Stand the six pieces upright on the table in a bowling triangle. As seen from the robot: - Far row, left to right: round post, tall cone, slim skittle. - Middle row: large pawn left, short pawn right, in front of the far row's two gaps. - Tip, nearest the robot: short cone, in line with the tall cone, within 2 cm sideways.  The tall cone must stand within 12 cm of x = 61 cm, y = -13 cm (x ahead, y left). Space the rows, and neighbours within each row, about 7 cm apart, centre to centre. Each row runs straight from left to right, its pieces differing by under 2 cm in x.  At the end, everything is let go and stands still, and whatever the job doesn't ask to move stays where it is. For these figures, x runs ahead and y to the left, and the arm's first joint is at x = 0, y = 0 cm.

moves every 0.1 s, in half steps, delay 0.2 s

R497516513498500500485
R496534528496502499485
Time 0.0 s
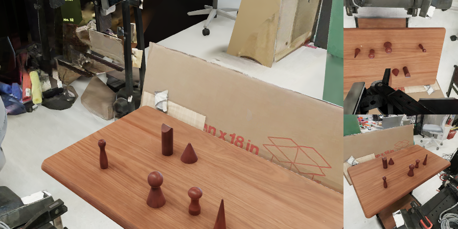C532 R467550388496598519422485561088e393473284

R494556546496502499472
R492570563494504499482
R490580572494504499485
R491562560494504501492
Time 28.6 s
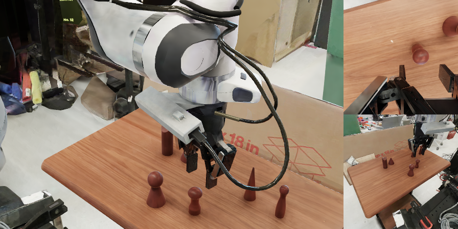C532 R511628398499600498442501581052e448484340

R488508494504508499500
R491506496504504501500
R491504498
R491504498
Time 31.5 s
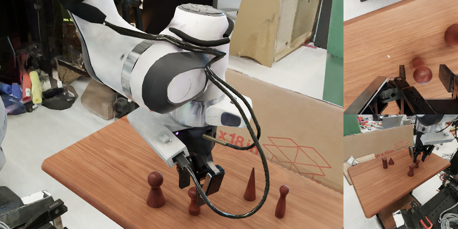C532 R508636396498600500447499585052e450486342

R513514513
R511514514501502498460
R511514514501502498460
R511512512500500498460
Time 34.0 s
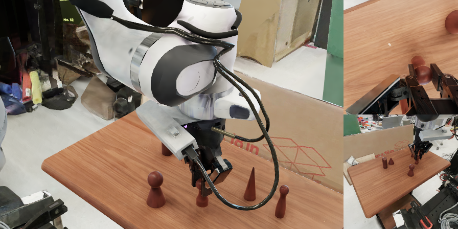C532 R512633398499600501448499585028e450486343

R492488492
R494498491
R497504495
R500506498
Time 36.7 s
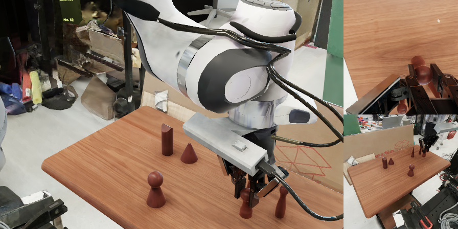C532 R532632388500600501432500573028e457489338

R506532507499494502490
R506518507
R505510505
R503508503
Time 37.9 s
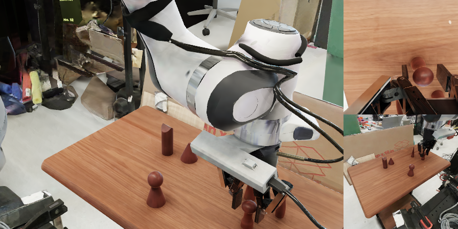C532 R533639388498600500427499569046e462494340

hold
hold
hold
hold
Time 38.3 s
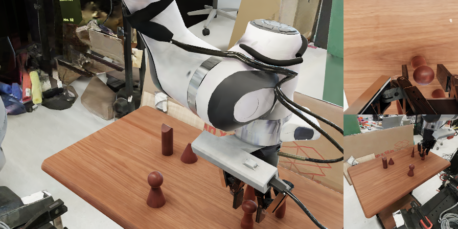C532 R533639388498600500427499569046e462494340

hold
R495478497
R493458496
R481422515
R466392528
R445396546
R431414557497506505500
R424436561497510505500
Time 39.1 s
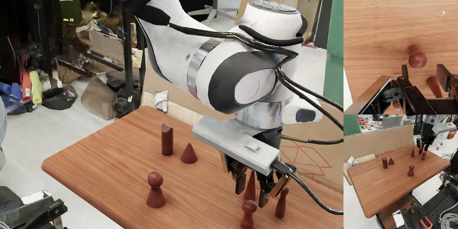C532 R534631392500600501426499567046e459491339

R439464537495512505500
R441480536495514505500
R442488540495516505500
R438490551495518505500
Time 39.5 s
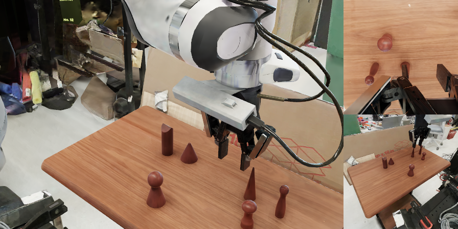C532 R526621403501600502427499568046e452487340

R448490541495516503500
R449488547495516503506
R452488552495516503506
R448488561495518503505
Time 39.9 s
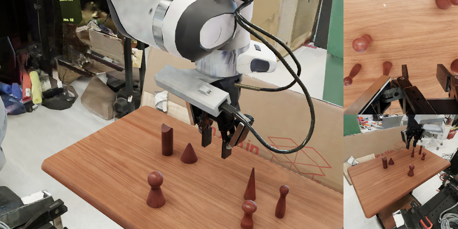C532 R519621412500600503430498572046e450487343

R459492546493514504500
R458496551493514504500
R459500555493516504500
R456502566493518504500
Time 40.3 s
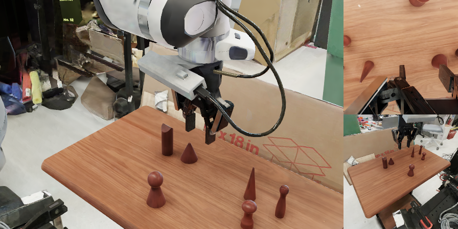C532 R511619421500600503434498575052e447487346

R465504551493516504500
R463508554493516504500
R465512553495516503500
R465512553494516501500
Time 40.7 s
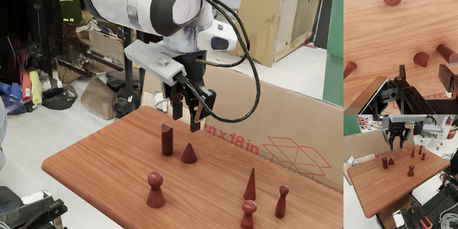C532 R505618430500600503438497579052e445488349

R467512551492514502500
R477510534492512502500
R485516524492510502500
R491522514492510502500
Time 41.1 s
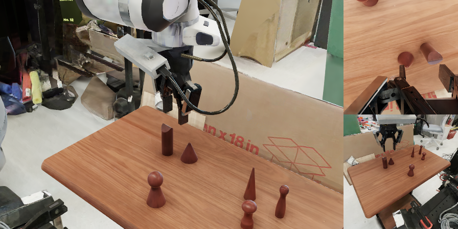C532 R499619439500600503442497581052e444490353

R494524510492510502500
R494524510492510502500
R494522510494508501500
R494520510494508501500
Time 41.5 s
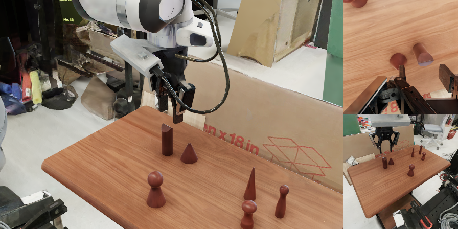C532 R497621442499600503444497583052e444492356

R494518510494508501500
R494518512494508501500
R496514509494508501500
R497510505494508501500
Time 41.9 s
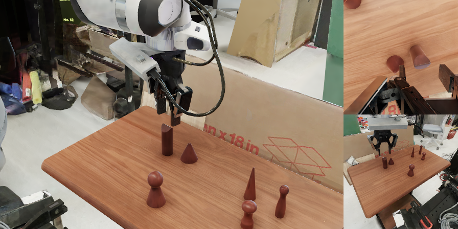C532 R496624444499600502445497583052e445494357

R500508500496508501500
R501504498496506501500
R501504498496506501500
R501504498496506501500
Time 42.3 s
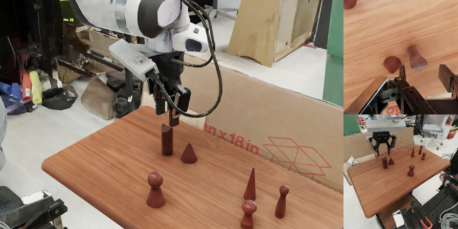C532 R496625445499600502445497584052e445495358

R501504498496506501500
R501504496496504501500
R501502498
R501500498
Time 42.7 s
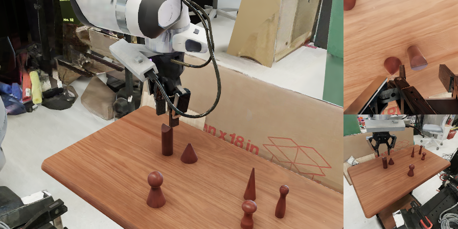C532 R496625445499600502447498585052e445495359

hold
hold
hold
hold
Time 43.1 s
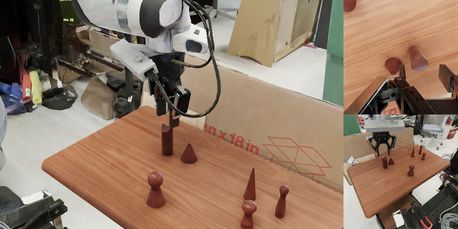C532 R496625445498600501448498585052e445496359

hold
R498510500
R498520500
R500534500
R500546502
R503550505
R506550509
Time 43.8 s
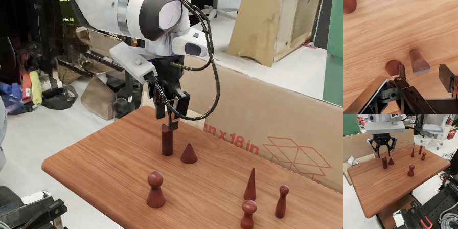C532 R495628444498600499448499585052e445497360

R507540513
R507530513
R507518513505500497500
R507508513505500497500
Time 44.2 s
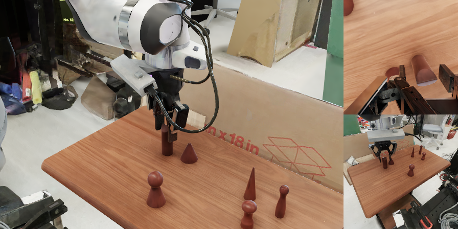C532 R495634443497600498448500585052e447500362

R507504513505500497500
R507502513505500497500
R507504511505500497460
R506504509505500497460
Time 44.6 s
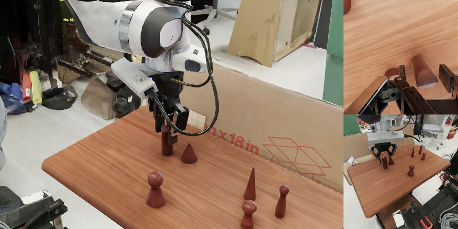C532 R495636444497600498447500585052e447501363

R506504507503500497460
R503504503503500497461
R500502502502500500471
R500502500500500500473
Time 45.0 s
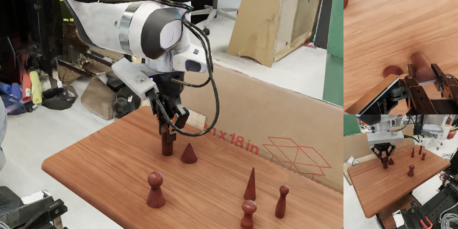C532 R496636445498600500447499585028e447501363

R498502499500500500473
R498502499500500500473
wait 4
R497490497
R497476497
R497452488
R498426482
R497430480
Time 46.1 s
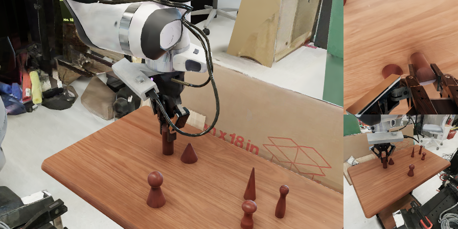C532 R496636445499600500447499585027e447501363

R493440477
R490460476
R488474476495500503490
R489480478495500503490
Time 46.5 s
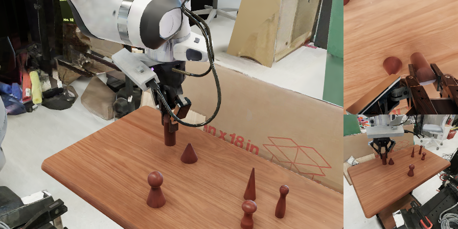C532 R497630446500600502448498585027e446498361

R492480481495500503490
R493478485
R496482491
R497488495
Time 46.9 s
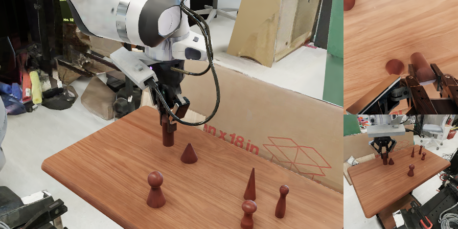C532 R496629444500600501448499585027e445497360

R499496496
hold
R500506502
R501506504
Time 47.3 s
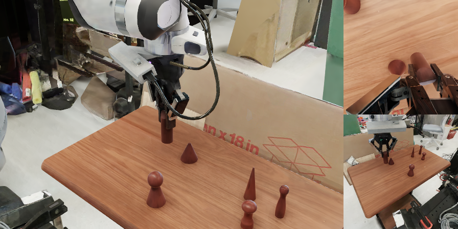C532 R495626443499600500448500585027e444495359

R503504503
R503504505
R503504505
R503504505
R503504505
R503504505
R501498487502496500490
R501490469502492500490
R516490443502488500490
R529488421502486500490
R539486413504484499490
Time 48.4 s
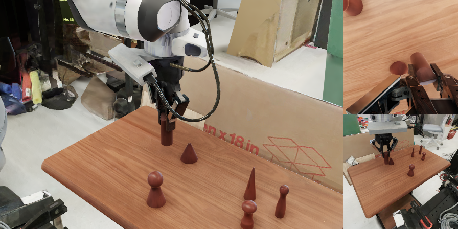C532 R496627441499600499447500585027e445495358

R555486420504484499490
R564486432504484499490
R573488444504484499490
R553490463504486499490
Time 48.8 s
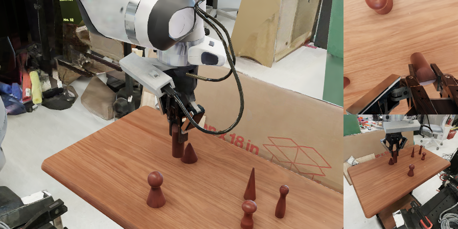C532 R503627430498600498442500581027e447492354

R557496472504486499490
R565500479504486499490
R580504482504484499490
R565506489504488499490
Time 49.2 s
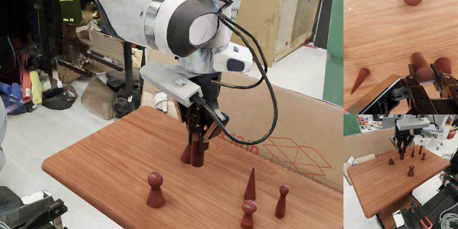C532 R513626422498600498438500578027e451492350

R560528492502486500490
R551548499502482501490
R536556506502480501490
R527558512502482501490
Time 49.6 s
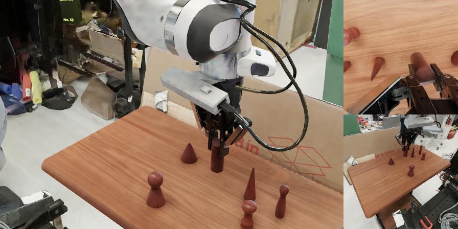C532 R522627418499600499434500575027e454494350

R520546516504488499490
R515532519506492499490
R510516518505494497490
R510506516506494499490
